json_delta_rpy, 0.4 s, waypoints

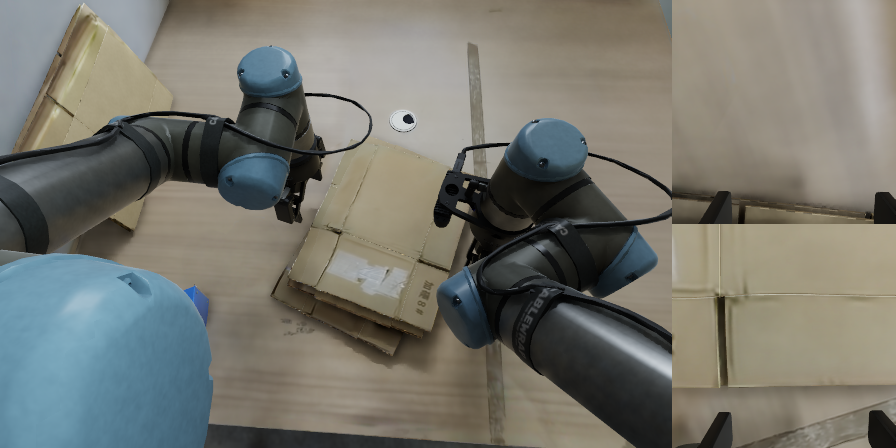R 440 -133 42, 1 5 -100, 97 -23 0, 88. L 508 164 39, -1 -5 -100, 97 -23 0, 88. Camera 130 27 765, 42 10 -90, 15 -99 -4

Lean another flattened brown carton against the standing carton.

{"right": {"position": {"x": 3.0, "y": 17.6, "z": -10.6}, "rotation": {"roll": -0.1, "pitch": 0.1, "yaw": -0.1}}, "left": {"position": {"x": -3.4, "y": -16.1, "z": -9.1}, "rotation": {"roll": -0.1, "pitch": 0.0, "yaw": 0.0}}}
